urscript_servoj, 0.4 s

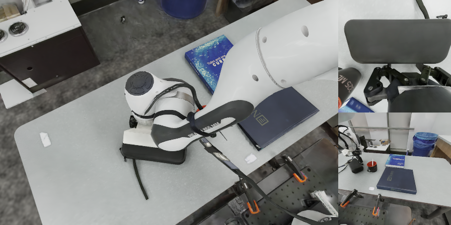R joints -13 49 37 -108 -44 140 90, 554 246 10, -3 0 -100, 63 78 -1, 82. Camera 314 316 768, 33 -20 -92, -52 -85 0
servoj([-0.2230, 0.8548, 0.6475, -1.8859, -0.7754, 2.4496, 1.5630])
rq_move(0)

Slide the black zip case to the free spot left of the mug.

servoj([-0.1587, 0.7615, 0.6221, -2.0251, -0.7933, 2.5337, 1.8099])
